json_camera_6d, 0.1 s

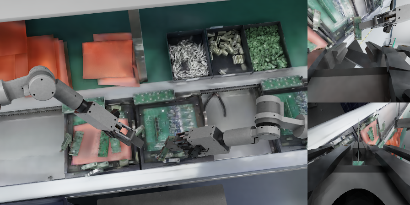R 62 145 1021, -66 20 73, -67 -61 -44, 2. L -63 125 956, 65 55 52, 63 -1 -78, 46. Camera 1238, 0 -41 -91
{"right": {"position": [0.062, 0.145, 1.021], "rotation": [-0.354, 0.770, -0.530, -0.665, -0.606, -0.436], "gripper": 0.002}, "left": {"position": [-0.063, 0.125, 0.956], "rotation": [0.423, -0.835, 0.350, 0.627, -0.009, -0.779], "gripper": 0.046}}

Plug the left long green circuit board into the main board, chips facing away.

{"right": {"position": [0.062, 0.140, 1.029], "rotation": [-0.510, 0.636, -0.579, -0.642, -0.729, -0.236], "gripper": 0.000}, "left": {"position": [-0.098, 0.114, 0.944], "rotation": [0.419, -0.836, 0.355, 0.634, -0.011, -0.774], "gripper": 0.048}}
